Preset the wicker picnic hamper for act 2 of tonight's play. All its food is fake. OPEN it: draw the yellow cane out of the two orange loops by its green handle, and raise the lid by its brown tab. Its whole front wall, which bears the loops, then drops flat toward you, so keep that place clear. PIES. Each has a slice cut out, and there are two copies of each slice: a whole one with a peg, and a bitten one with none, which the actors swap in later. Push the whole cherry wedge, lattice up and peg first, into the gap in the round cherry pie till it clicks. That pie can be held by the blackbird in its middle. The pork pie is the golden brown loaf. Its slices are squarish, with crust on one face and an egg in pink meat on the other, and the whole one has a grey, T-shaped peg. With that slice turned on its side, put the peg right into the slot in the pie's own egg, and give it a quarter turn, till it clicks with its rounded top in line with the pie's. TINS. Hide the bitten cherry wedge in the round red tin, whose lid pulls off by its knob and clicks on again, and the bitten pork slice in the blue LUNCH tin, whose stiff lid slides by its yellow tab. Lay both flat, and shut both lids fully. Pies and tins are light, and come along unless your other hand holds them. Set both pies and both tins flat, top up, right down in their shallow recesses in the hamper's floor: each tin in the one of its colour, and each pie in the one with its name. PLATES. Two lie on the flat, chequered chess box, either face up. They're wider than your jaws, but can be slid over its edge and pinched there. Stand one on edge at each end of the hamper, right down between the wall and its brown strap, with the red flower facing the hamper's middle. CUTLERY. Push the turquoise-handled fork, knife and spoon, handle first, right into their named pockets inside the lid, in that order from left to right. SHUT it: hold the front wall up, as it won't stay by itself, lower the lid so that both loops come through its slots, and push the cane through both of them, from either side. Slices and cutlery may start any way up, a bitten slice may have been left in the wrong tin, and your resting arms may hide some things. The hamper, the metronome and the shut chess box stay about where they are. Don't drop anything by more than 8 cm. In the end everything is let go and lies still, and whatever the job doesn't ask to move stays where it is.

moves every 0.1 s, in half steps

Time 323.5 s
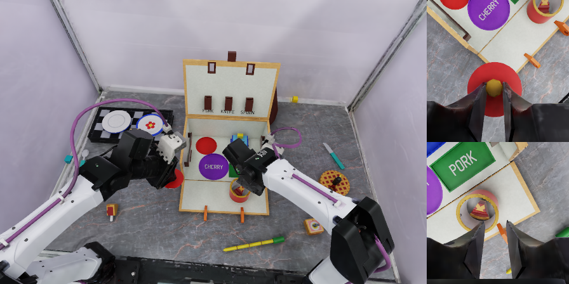C557 R539696343524587544584504446031 L477676342559569543563494423021

R532478496506464496500 L576490525515478491490
R530478495506464496500 L576488536518470488490
R532474496506464496500 L586484538521468485490
R532470496508464497500 L589488535521468485490
R532470496508464497500 L589490535520468484490
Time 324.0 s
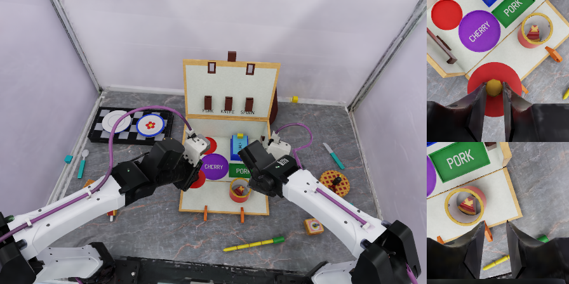C557 R545691341516585550593504464031 L493679343556565551569497428021

R531472493508464497500 L588490532520470484490
R531474493506462496500 L591490531520472482490
R531474493506462496500 L593486532521474481490
R528476494506462496500 L594484530522474479490
R531474493508462497500 L593488528521476481490
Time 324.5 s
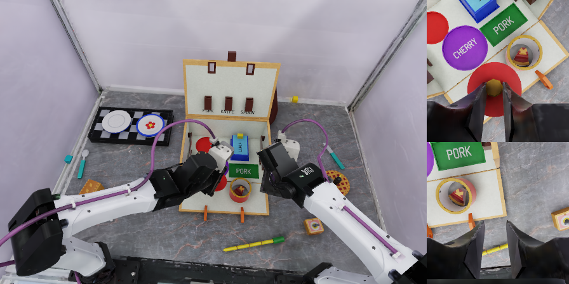C557 R551685337507584554598503482031 L509686344553560560575499434021

R531472493510462498500 L591492525518476482490
R528474494509466499500 L581490523518478482490
R530470495510462498500 L578496521516480483490
R531470493510460498500 L572500519515480485490
R526480495506466496500 L558492517514484486490
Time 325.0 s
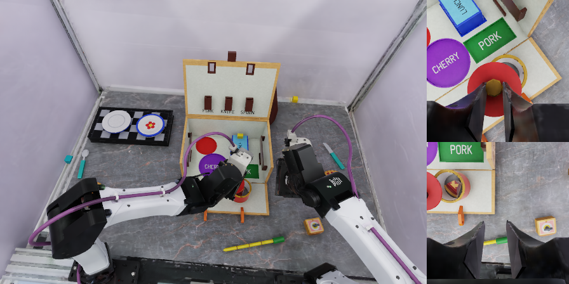C557 R557678335497581559600504500031 L523693345550556566579501439021

R527480492506466496500 L546492515512486488490
R525482491506466496500 L534488512511488489490
R527480492506468496500 L531488513511488489490
R523478492508468497500 L526492511510490491490
R514482493505470498500 L518494508508490490490
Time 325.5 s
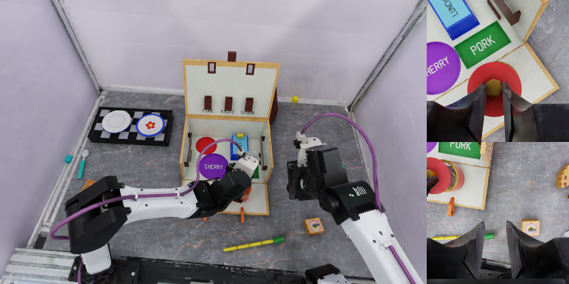C557 R563674333490579560599502514031 L528697346549554568581501441021

R510484498505472498500 L513490510508492490490
R508482501507474499500 L510490508508492492490
R505478504509478499500 L507494505507492494490
R501478507509484499500 L503504503506492496490
R498478510508488501500 L501508503505492498490
